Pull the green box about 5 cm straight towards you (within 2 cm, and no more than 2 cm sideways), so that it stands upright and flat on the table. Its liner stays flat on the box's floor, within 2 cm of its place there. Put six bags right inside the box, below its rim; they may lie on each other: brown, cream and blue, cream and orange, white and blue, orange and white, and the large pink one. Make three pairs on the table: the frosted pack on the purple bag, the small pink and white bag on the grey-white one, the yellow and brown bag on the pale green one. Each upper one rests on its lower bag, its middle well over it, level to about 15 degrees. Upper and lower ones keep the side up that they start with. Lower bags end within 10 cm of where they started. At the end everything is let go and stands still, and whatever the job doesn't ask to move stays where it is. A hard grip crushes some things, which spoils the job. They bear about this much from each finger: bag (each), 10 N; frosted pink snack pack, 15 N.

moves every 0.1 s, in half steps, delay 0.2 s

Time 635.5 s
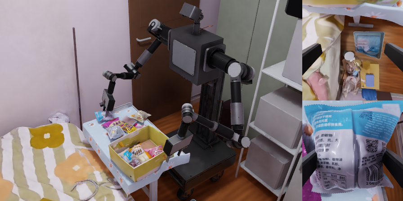C534 R421815671473596491465499594066e475779752 L535782529482598511577507564076e624754531

R498428496
R498452496
R498478499
R498494499
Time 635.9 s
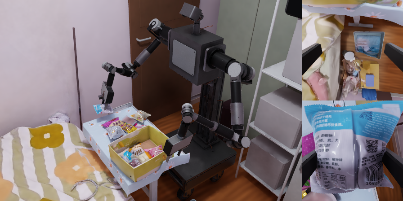C534 R421800670472596491465499594066e471775748 L535782529482598511577507564076e624754531

hold
hold
R515496486498490499500
R527492470498480499500
R553482447498464499500
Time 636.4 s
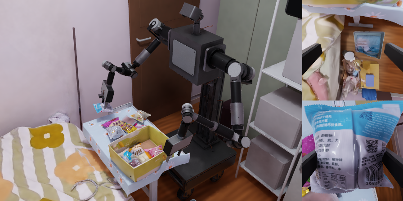C534 R421798670473596490463499593066e470774746 L535782529482598511577507564076e624754531

R575474425499450497500
R586472413499442497500
R589470408498440496500
R592468408498440496500
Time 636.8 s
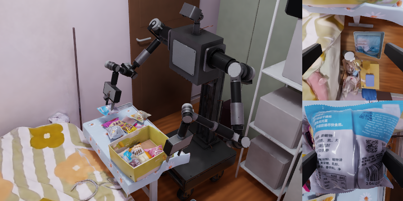C534 R434794657479596481436501577066e470773741 L535782529482598511577507564076e624754531

R592468408499440497500
R591468409499440497500
R592468408498438496500
R592468408498438496500e521462423
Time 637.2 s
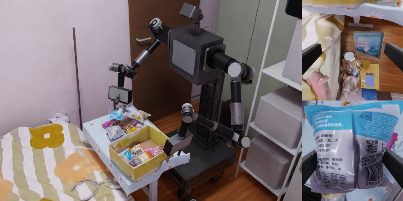C534 R454788637493596474408504539065e471767728 L535782529482598511577507564076e624754531

R593468409499440497500e527456417
R597472406498440496500
R593476409498440496500
R596486408499438497500
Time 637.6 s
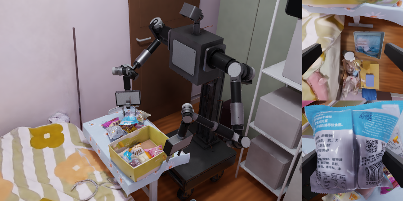C534 R474782617508596473400506492065e475758711 L535782529482598511577507564076e624754531

R596496408499438497500
R577528426499452497500
R560556444499462497500
R534592472501480498500
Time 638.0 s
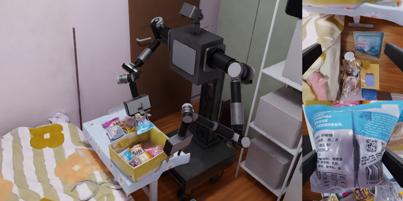C534 R495781597522595479415508448065e482745696 L535782529482598511577507564076e624754531

R513620492
R504608501
R502588504
R503558502
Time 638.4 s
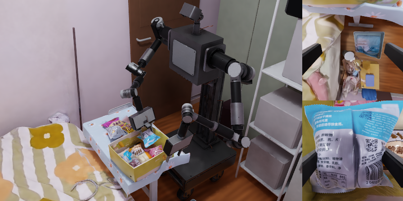C534 R501801591525595482422509438065e488745692 L535782529482598511577507564076e624754531

R503534502
R502516501500500500510
R500502500500500500510
hold
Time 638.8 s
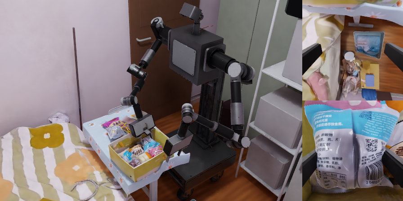C534 R500812591525595482422509438069e490748693 L535782529482598511577507564076e624754531

hold
hold
hold
hold
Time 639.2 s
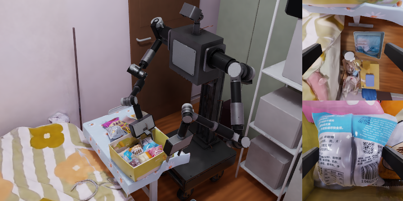C534 R500812591525595482422509438075e491748693 L535782529482598511577507564076e624754531

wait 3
R500482500
R500464500
R500434500
R498404499
R490404510
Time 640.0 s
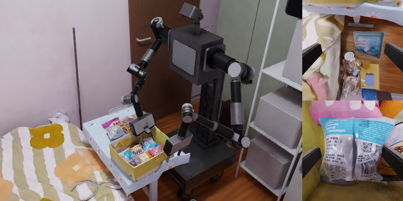C534 R501807592525595483422509438075e490747693 L535782529482598511577507564076e624754531

R483414525
R462450559499498504500
R447484589502494508500
R440506607502494508500
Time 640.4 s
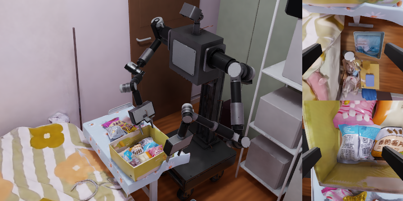C534 R500790595525595483422509438075e486744693 L535782529482598511577507564076e624754531

R435518613500494507500e465566583
R436524616503494507500e470562586
R440524614503496507500
R435526613500496507500
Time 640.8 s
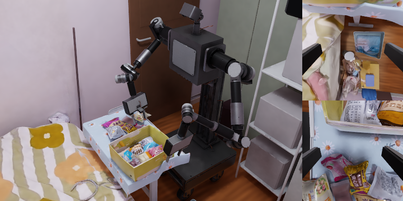C534 R488788616520597484426505433075e476755707 L535782529482598511577507564076e624754531

R435526613500496507500
R437528614503494507500
R438530613503494507500
R453548584501498506500
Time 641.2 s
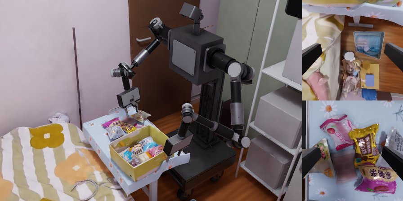C534 R473793644515598486429501430075e468766730 L535782529482598511577507564076e624754531

R469568556502498504500e511532570
R486558532e516524540
R498544511
R501522503
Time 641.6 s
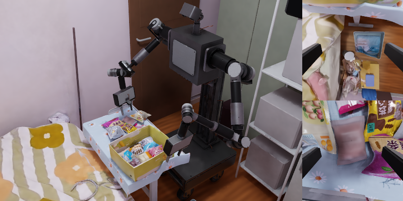C534 R464804659512599488431499428075e465772746 L535782529482598511577507564076e624754531

R500504500
hold
hold
R501520503500488500500
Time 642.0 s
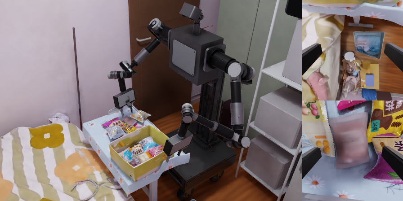C534 R464808660512598487431499428075e467773748 L535782529482598511577507564076e624754531

R499540504498474499500
R503558502500484500500
R507568497
R508552498500500500495
R507534500501500498495
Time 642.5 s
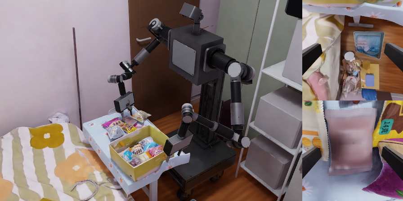C534 R464817660513598488440498420075e468774750 L535782529482598511577507564076e624754531

R503516499501500498495
R501504498500500500495
R500500500500500500495
R500500500500500500495
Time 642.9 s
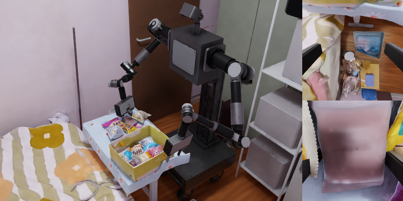C534 R465824660513599489439500421068e469776752 L535782529482598511577507564076e624754531

R500500500500500500495
R500500500500500500495
R500500500500500500495
R500500500500500500495
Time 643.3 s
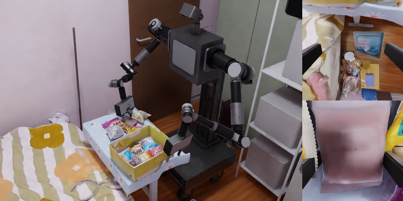C534 R465824660513599489439499421062e469776752 L535782529482598511577507564076e624754531

hold
hold
hold
R500486500
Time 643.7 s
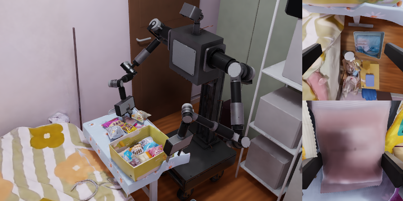C534 R465824660513599489439499421058e469776752 L535782529482598511577507564076e624754531

R500472500
R498448499
R500428500
R499424497
R498428496
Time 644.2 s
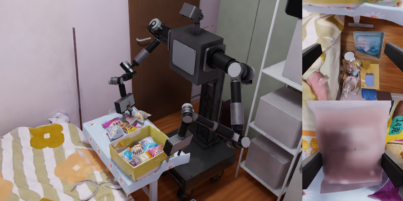C534 R465818661513599490439500420057e468775751 L535782529482598511577507564076e624754531

R498448496
R498466496
R498484499
R499496497
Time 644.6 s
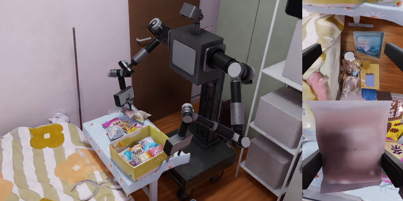C534 R465803660513599489439500420057e465771746 L535782529482598511577507564076e624754531

R501500498
R500500500
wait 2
R482498490
R464496483
R433492467
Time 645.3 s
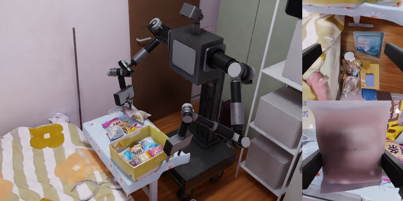C534 R464802660513599489440500420057e464770745 L535782529482598511577507564076e624754531

R407490452
R411490454
R423494460
R455522477
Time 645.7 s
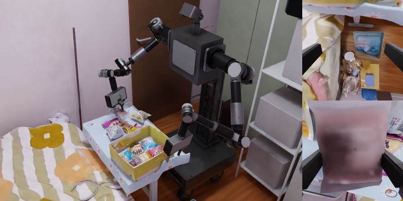C534 R449800652514598489440500420057e459764739 L535782529482598511577507564076e624754531

R484548492e519514493
R497546498e524520497
R504532498
R502514501
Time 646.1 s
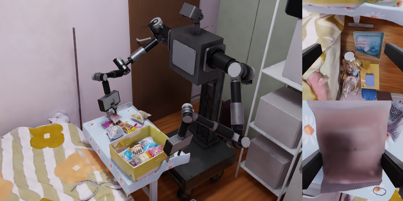C534 R440806648513599489439499420057e457761735 L535782529482598511577507564076e624754531

hold
hold
hold
R500502500500500500518
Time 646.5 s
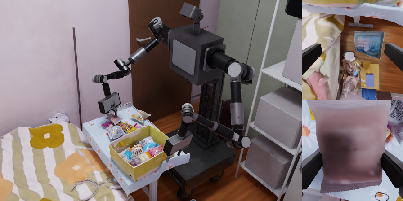C534 R440808647513598489439499420057e459762735 L535782529482598511577507564076e624754531

R500500500500500500518
hold
hold
hold
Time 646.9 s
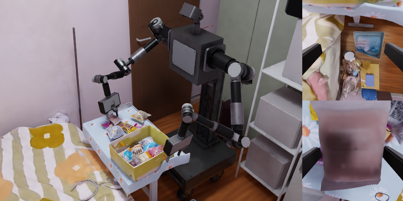C534 R440809647513598489439499420075e459762735 L535782529482598511577507564076e624754531

hold
R500482500
R500466500
R507444497
R512426496
R543452490499486502500
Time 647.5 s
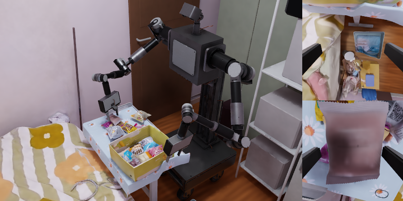C534 R441804648513599490439500420075e458761734 L535782529482598511577507564076e624754531

R572484486499474502500e530514474
R602502482500466500500e546524471
R623512479501462498500
R627518480500462500506
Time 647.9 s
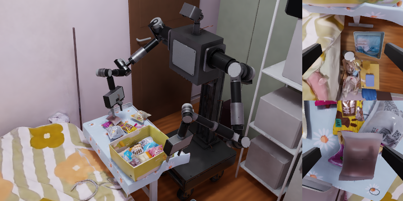C534 R452795646514599491450499413075e461760730 L535782529482598511577507564076e624754531

R624520480500460500506
R594542486500470500500
R562562491500484500500
R530554499501494498500
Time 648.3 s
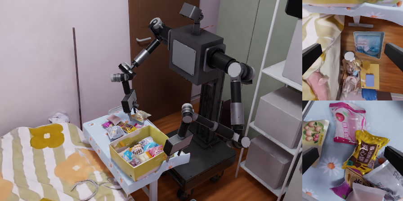C534 R478800641516599495477499403081e470765725 L535782529482598511577507564076e624754531

R510540500
R502520501
R500504500
R500500500
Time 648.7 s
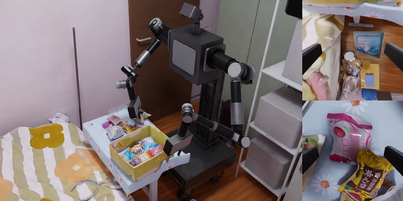C534 R484810641517599496482499402081e474769726 L535782529482598511577507564076e624754531

hold
R503518499
R505536496
R509550497
R511558498
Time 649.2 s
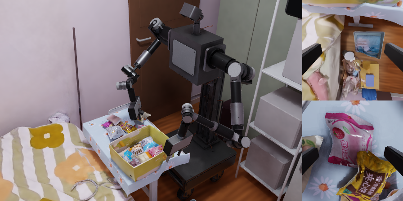C534 R484812640517599496482499402081e475769726 L535782529482598511577507564076e624754531

R509546501500502500495
R508530503500502500495
R504514501500500500495
R500502500500500500495
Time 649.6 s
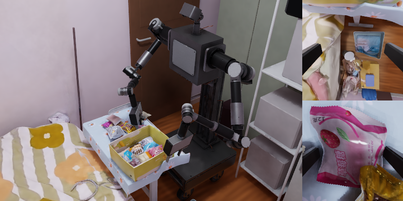C534 R486823640516599496481499402078e478772728 L535782529482598511577507564076e624754531

R500500500500500500495
R500500500500500500495
R500500500500500500495
hold
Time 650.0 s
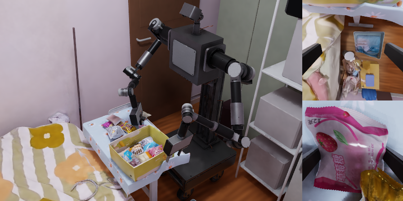C534 R486824640516599496481499402071e478773729 L535782529482598511577507564076e624754531

hold
hold
R500484500
R500470500
R498444499
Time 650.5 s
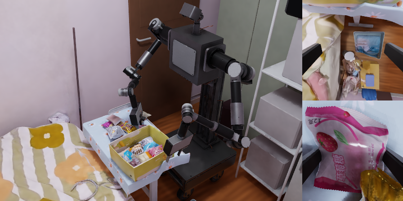C534 R486824640516599496481499402068e478773729 L535782529482598511577507564076e624754531

R498422499
R499416497
R499418497
R498442496
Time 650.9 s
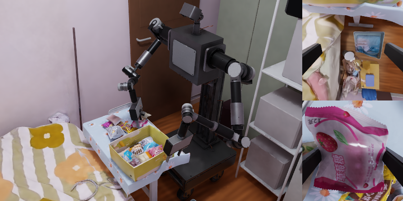C534 R486811641517599497481500402068e476770726 L535782529482598511577507564076e624754531

R498464496
R501482498
R500496500
hold
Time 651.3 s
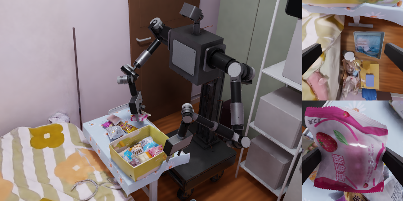C534 R486800640516599497481500402068e474766722 L535782529482598511577507564076e624754531

hold
R480498491500502500500
R461498483500504500500
R426496469500510500500
R398494458500514500500
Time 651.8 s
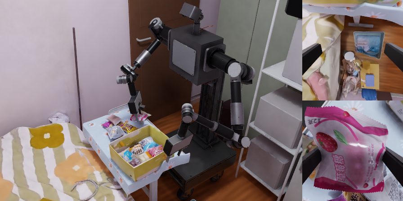C534 R484799639517598496480499402068e472764721 L535782529482598511577507564076e624754531

R383492452502514501500
R377492450502514501500
R395498458500514500500e486448459
R414504466500512500500e497458462
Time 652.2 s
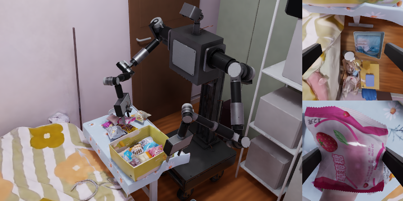C534 R465799631516599495472500404068e467756717 L535782529482598511577507564076e624754531

R456530480499506497500
R485558494
R497546498
R500534500
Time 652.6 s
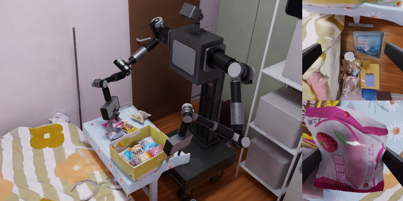C534 R446801623515599493464499407068e464747710 L535782529482598511577507564076e624754531

R500518500
hold
hold
hold
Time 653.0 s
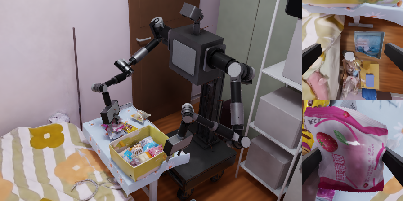C534 R446809623516598493464500407068e465749710 L535782529482598511577507564076e624754531

R500500500500500500514
R500500500500500500514
hold
hold
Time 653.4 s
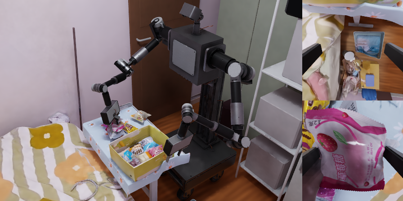C534 R446809623516598493465500406080e466749710 L535782529482598511577507564076e624754531

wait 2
R500484500
R500468500
R502444501
R506426502
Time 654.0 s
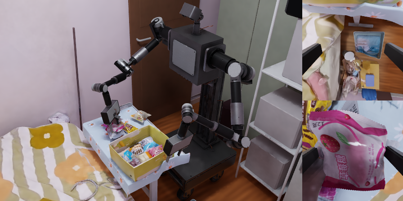C534 R447807624516598494465500406082e465749710 L535782529482598511577507564076e624754531

R530438516503510509500
R554456531506520516500e532542510
R573480542508524517495e550558512
R585494546509528518495
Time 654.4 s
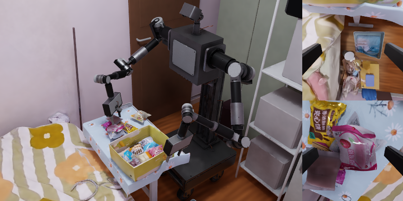C534 R451793626511599495459500409082e465749710 L535782529482598511577507564076e624754531

R564524534505518513495
R540550520501508506495
R521546512502504501495
R505534506502500501495
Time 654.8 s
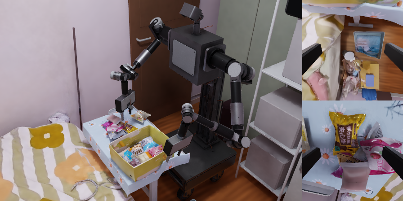C534 R466795634500600499445499416075e474759713 L535782529482598511577507564076e624754531

R502518501
R502504501
hold
hold
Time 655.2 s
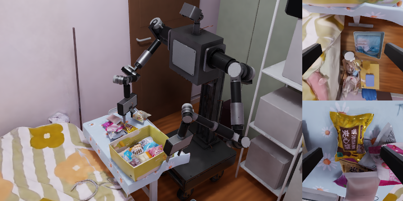C534 R467800635499600500444499417071e477763716 L535782529482598511577507564076e624754531

R499518502500490500500
R498534503499480497500
R498552503501488498500
R499566502
R503566502500500500495
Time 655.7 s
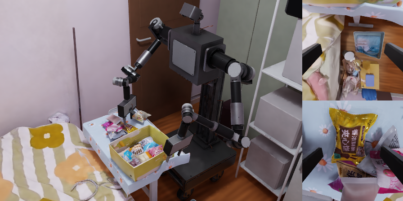C534 R467805635499600499452499412070e477764717 L535782529482598511577507564076e624754531

R501560503500500500495
R501544503501500498495
R502528501500500500495
R500514500500500500495
